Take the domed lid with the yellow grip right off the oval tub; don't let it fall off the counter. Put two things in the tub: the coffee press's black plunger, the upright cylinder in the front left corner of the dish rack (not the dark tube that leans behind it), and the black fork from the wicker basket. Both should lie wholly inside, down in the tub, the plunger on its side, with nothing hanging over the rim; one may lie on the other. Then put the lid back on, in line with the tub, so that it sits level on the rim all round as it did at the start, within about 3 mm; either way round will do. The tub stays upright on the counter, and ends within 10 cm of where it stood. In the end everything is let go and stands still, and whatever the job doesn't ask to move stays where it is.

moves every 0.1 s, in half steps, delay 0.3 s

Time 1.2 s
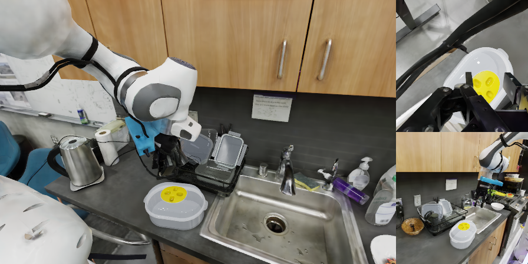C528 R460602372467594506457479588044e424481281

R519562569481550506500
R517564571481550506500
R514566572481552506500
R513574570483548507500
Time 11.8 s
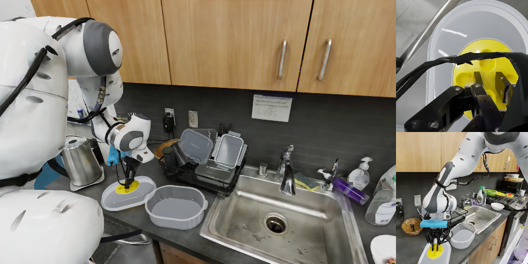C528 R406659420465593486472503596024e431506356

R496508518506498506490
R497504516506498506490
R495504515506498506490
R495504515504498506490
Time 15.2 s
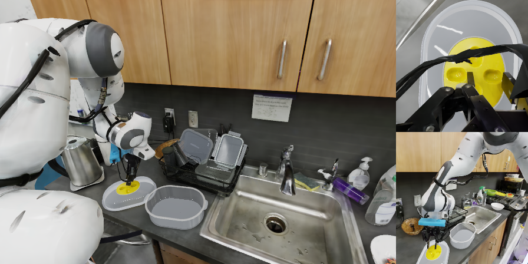C528 R406656427465593491467497595041e431506357

R538496571502480469500
R538504578502480467500
R540508583504480468500
R541508581504482468500
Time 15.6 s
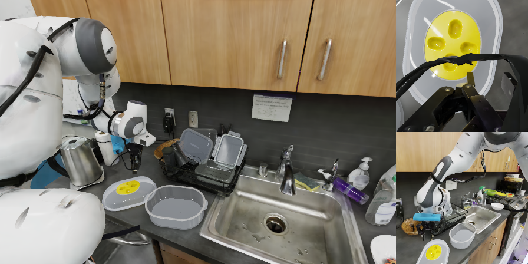C528 R411650439478597494457496590041e427506356

R542506585505480466500
R543504588506480464500
R542502585505482466500
R543502588506482464500
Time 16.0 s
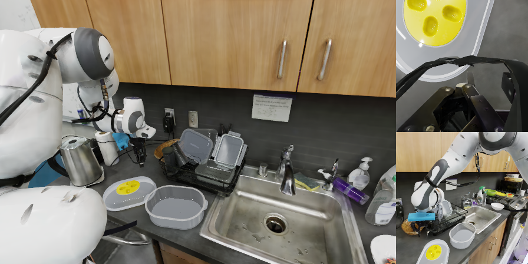C528 R416650449490599497448497585041e424510360

R544502590506480464500
R544500590506482464500
R546504591505482466500
R550506592507484466500
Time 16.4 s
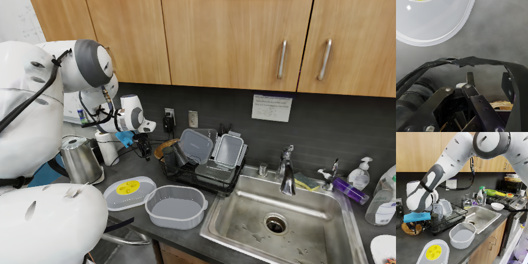C528 R422650463505600503437501578041e419517364

R554508593507484466500
R540506570505488472500
R543510567502488475500
R544512565501490477500
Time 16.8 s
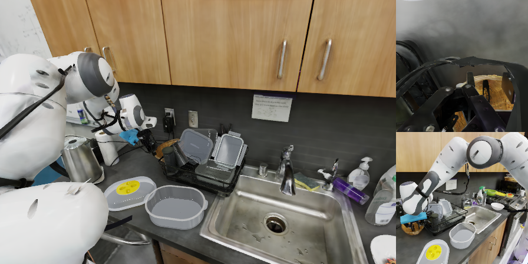C528 R428651476518598509430506571041e417525369

R548512566501488477500
R539508553500490481500
R537510548499492483500
R535508541499494485500
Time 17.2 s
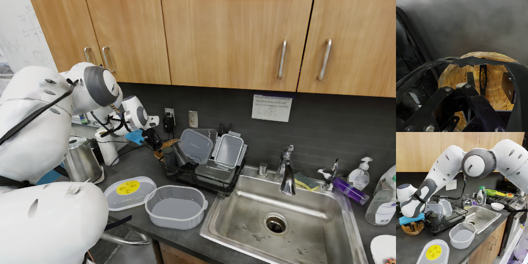C528 R433654485525596513428509568041e416534372

R534504538498494487500
R531502535500494487500
R526500530500494487500
R524500525497494489500
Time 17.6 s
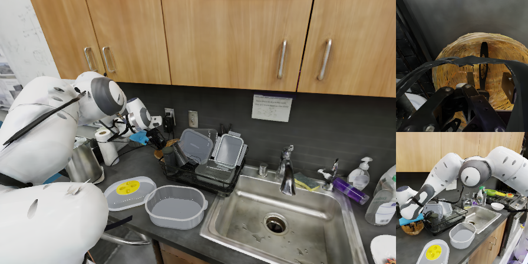C528 R438657491529595515426511567041e417541375

R520498523497494489500
R518496521497494489500
R518496521497494489500
R516496516497496489500
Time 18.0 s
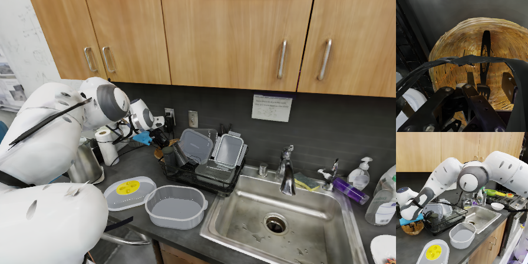C528 R441658494530594516426512566041e419546376

R513494513497496489500
R510490509497496491500
R508488507497496491500
R507486504497496491500
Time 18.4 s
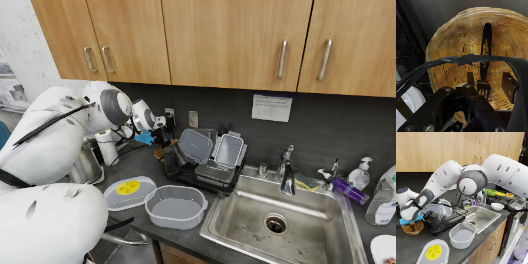C528 R442660497530594517425512565041e420550376

R508488502497498491500
R506490502496498492500
R502494501497498495500
hold
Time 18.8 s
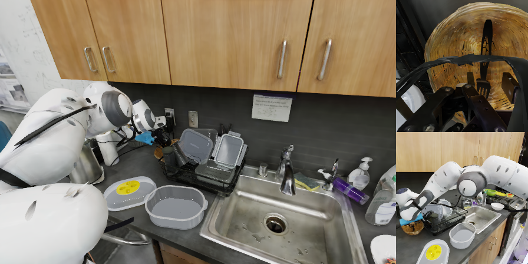C528 R443659497532593517425514565041e420551377

hold
hold
hold
hold
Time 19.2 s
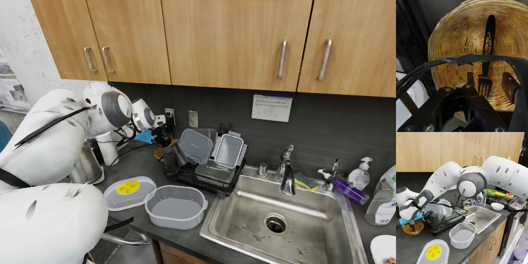C528 R444658498534593516425516564041e420552377

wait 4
R506518506501500503493
R511534512503500503493
R514544515505500504495
R515550518504500506500
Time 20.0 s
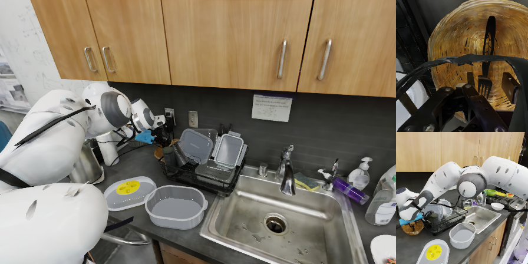C528 R444659498534593516425517564040e420552377

R510546520506500506500
R505540523506500506500
R501532523506500508500
R496522520506500508500
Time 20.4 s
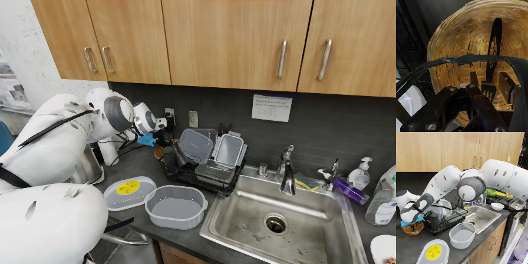C528 R446663498535592516425517564033e421556377

R494520517506500508500
R494520513504500508500
R492522510504500508500
R493526508504500508500
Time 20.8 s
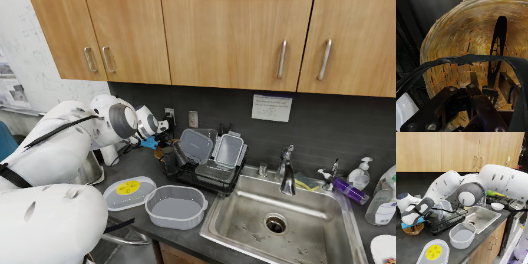C528 R447668499535592517425517564033e422562377

R495522509504500508500
R495516509504502508500
R494508511504502508500
R495506509503502509500
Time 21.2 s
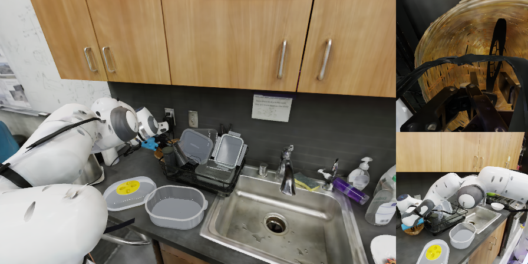C528 R447670499535592517424517563033e422564377

R496504507503502509500
R496506505501502509500
R496506505502500507500
R496504505
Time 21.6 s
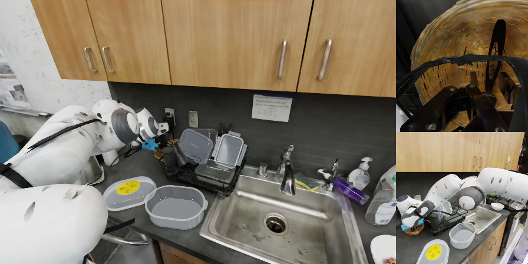C528 R447671500535592518424516563033e423566377

R497504503
R497502503
hold
hold
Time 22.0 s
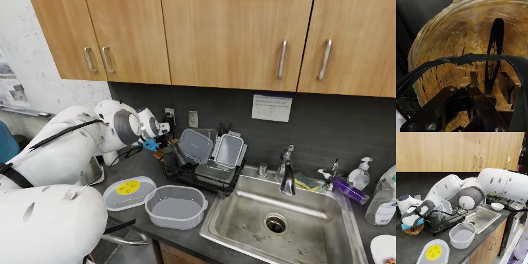C528 R447671500532593518425514564033e424567377

hold
hold
hold
hold
hold
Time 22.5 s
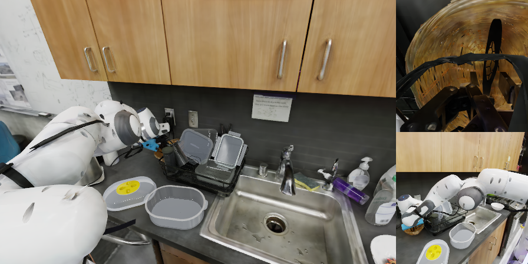C528 R446671500531593518424513564033e424567377

R501500498500500500467
R501500498500500500467
R501500498500500500470
R501500498500500500479
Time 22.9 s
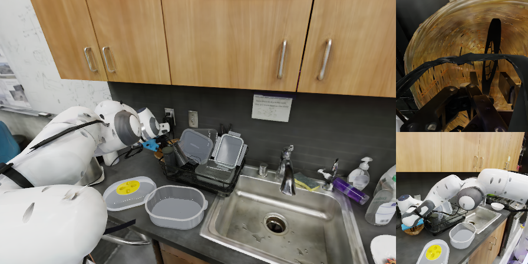C528 R446671501531593519424513564032e424567377

R501500496498500499486
R501500496498500499486
R501500496498502499486
hold
